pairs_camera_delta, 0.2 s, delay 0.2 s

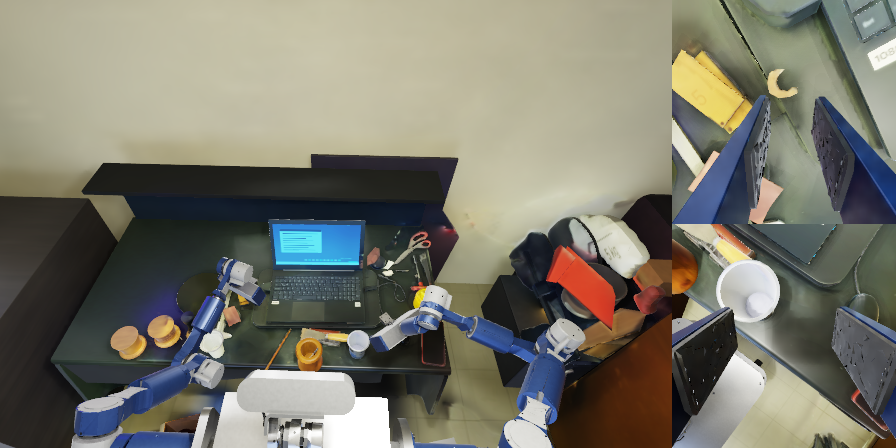R 145 347 1127, -25 37 90, 82 -42 40, 59. L -312 285 1343, 9 52 85, 87 38 -32, 25. Camera 1245, 1 -68 -73

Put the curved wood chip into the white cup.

R: position x=-1 y=-4 z=+2 rotation rx=+0.2 ry=+0.1 rz=-0.1 grip=+1 | L: position x=+1 y=-3 z=+3 rotation rx=-2.4 ry=-10.2 rz=-10.1 grip=+1
